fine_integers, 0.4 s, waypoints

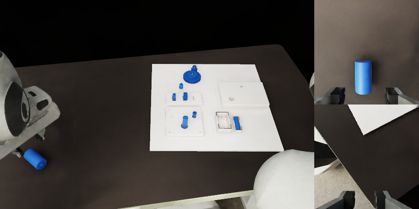R 275 -499 128, 0 0 -100, 83 -55 0, 24. L 369 288 83, -1 0 -100, 70 -71 -1, 48. Camera -107 5 716, 68 -7 -73, -10 -99 0
27510,-49929,12798,27649,14872,-65,2431,36871,28845,8254,-29010,-11918,119,4757

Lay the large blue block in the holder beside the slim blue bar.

27514,-49932,12816,27653,14870,-66,2402,36707,29358,2686,-29023,-12233,-20,4762
